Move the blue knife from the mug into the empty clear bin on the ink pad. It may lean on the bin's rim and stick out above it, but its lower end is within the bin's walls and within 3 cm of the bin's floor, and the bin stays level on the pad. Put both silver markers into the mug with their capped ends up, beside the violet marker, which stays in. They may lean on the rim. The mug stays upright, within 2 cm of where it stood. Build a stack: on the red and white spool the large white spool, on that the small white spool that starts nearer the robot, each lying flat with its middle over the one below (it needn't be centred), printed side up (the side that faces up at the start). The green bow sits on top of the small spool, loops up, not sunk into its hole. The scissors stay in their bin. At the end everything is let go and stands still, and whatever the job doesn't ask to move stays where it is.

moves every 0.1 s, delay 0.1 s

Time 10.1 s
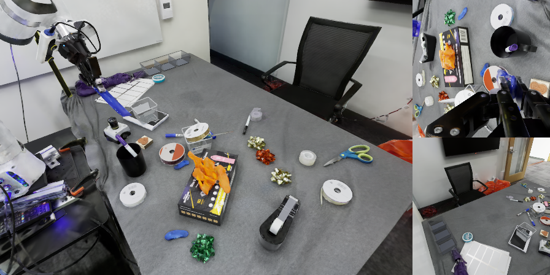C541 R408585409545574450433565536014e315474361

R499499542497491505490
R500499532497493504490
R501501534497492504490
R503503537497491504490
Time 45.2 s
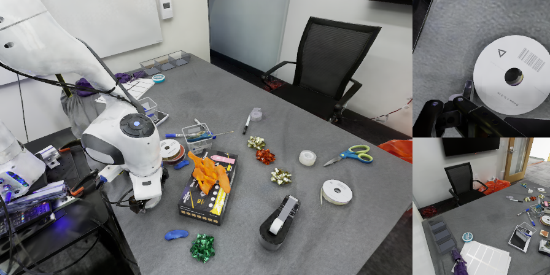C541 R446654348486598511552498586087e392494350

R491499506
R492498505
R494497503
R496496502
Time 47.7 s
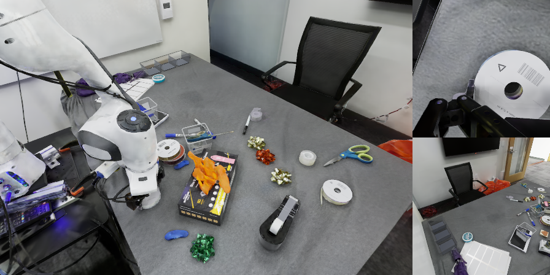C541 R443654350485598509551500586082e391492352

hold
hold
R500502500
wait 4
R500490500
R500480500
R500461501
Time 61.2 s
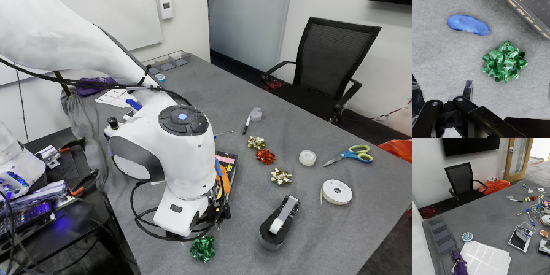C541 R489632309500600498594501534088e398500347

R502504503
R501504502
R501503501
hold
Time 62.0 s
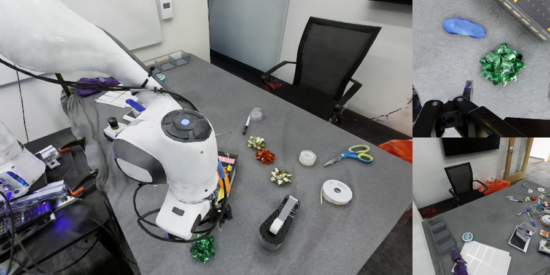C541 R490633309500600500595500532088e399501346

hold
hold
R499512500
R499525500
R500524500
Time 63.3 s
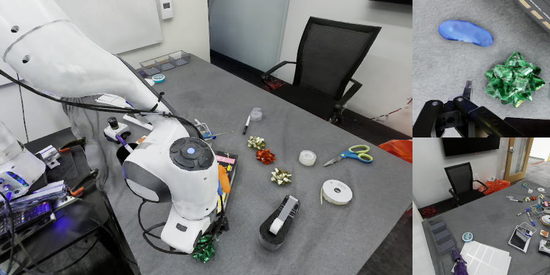C541 R487648309497600501595503533088e404509345

R508510500499500497500
R508510501499500496500
R507510501499500496500
R507509501500500497500
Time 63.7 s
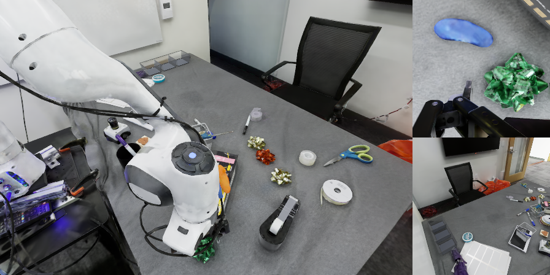C541 R488650309497600500594503533088e405511345

R506506501500500497500
R507504501500500497500
R506502501500500497500
R506502501500500497500
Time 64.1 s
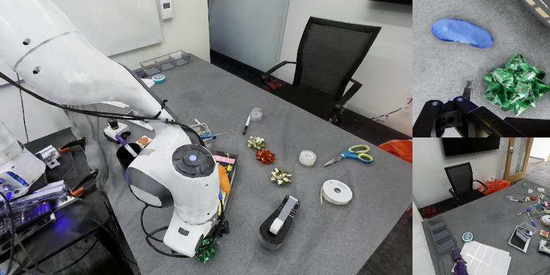C541 R488652309497600500594503533088e406512345

R506502501500500497460
R505502500500500497460
R503502500500500498460
R501501500500500499460
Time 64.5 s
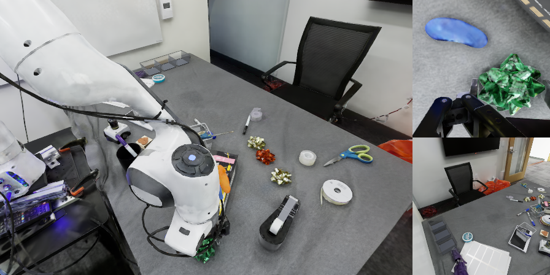C541 R489652309499600500594501533071e406512344

R499501500500500500460
R499500500500500500460
R499500500500500500460
R499500500500500500463
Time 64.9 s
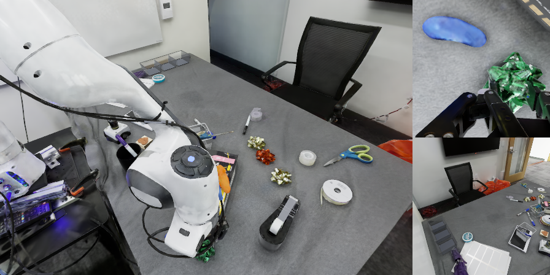C541 R490652309500600501594500533035e406512344

R499500500500500500467
R499500500500500500467
R499500500500500500467
R499500500
R499500501
R499500501
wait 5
R499489500
R499479500
R498462501500498500490
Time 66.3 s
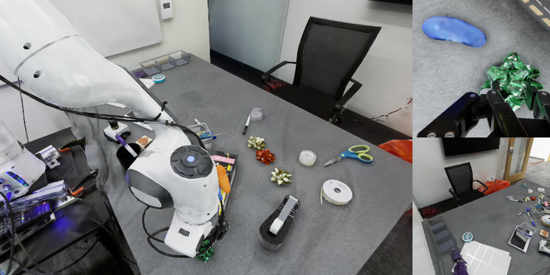C541 R490652309500600500594500533032e405512344

R496447503500496501490
R489435514500491502490
R482428524500487503490
R474432540499484503490
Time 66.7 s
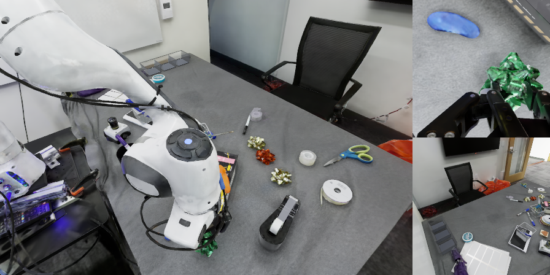C541 R492640310503600501593497537032e401505346

R467439551499482504490
R464454554499482504490
R464465550499483504490
R465472544499484503490
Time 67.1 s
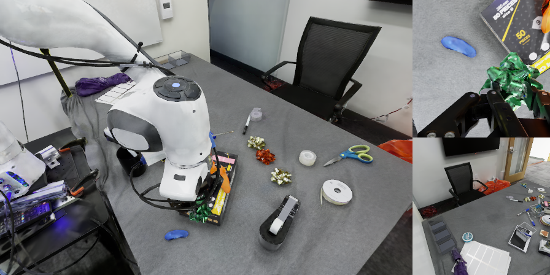C541 R488625325503600501585497553032e392493351

R472480527498489503490
R474482526498489503490
R476483529498487502490
R475482536498485502490
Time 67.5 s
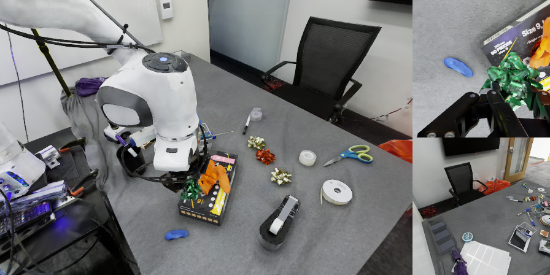C541 R481620336501600502577498563032e386487355

R480484527498489501490
R480484528497489501490
R479484529497487500490
R478485534497485500490
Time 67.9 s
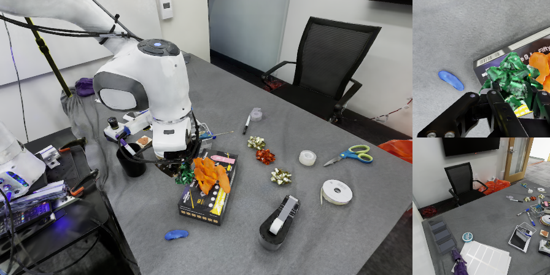C541 R477618347500600502569498572032e381484358

R483487525498489500490
R483487527498489500490
R483488529497487499490
R481489534497485499490
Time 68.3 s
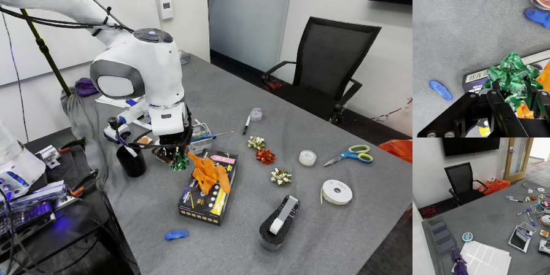C541 R472616357499600502559499580032e377481361

R484490525497489499490
R484490527498489499490
R484491528498488499490
R482492534498487499490
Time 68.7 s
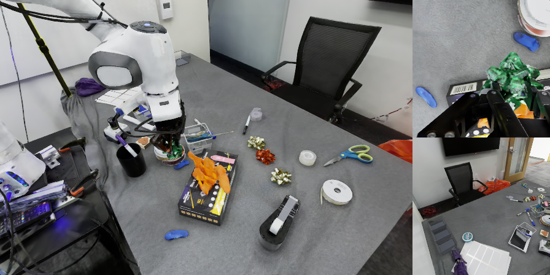C541 R467615368499600502549499587032e374479363

R486493525498490499490
R486495526497490498490
R486497528497489498490
R484499533498488498490
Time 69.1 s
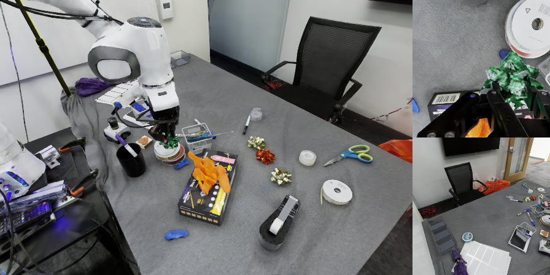C541 R463616378499600502539499592032e371478365

R487497525498491499490
R488502523498491499490
R490506521498492498490
R491509520498492498490
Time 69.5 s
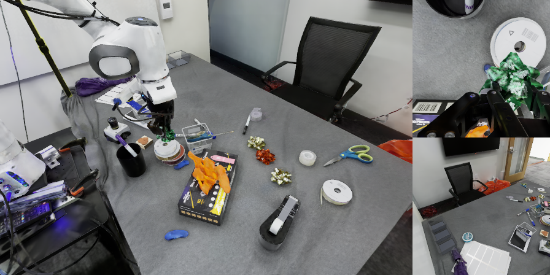C541 R458618388498600502530498595032e371478368

R492510520498493498490
R496508514498495499490
R499509509498496499490
R501510505498497499490
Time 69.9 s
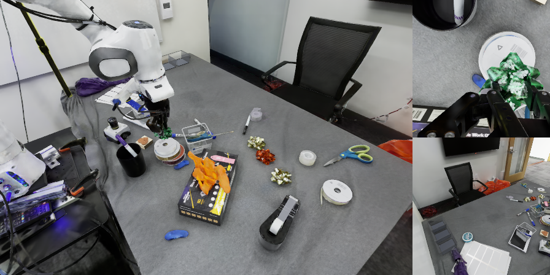C541 R455621395499600502523498597032e371478369

R502510504
R502510504
R503509504
R503508504498499499490
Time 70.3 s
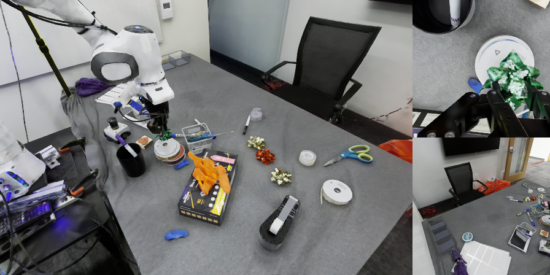C541 R454624396499600502520498598032e373479370

R503508504
R503506503
R504504502
R504501501
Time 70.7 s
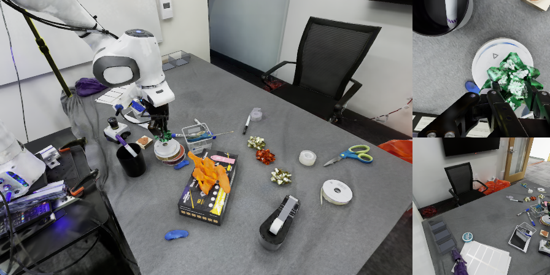C541 R453627397499600502518499598032e375480370

R505500500
R505499500
R505499500
R505499500
